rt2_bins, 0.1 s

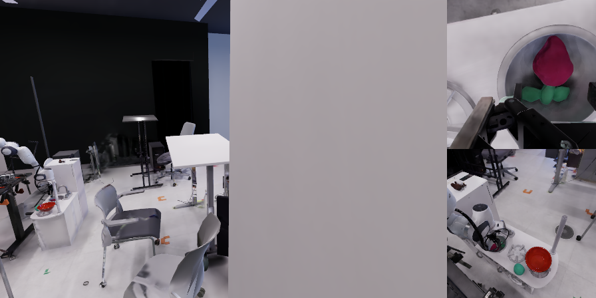R 561 183 48, -3 5 -100, 9 99 5, 73. Camera 1980 -2633 1281, 22 94 -26, 97 -23 0

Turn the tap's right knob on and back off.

0 129 123 133 131 128 113 150
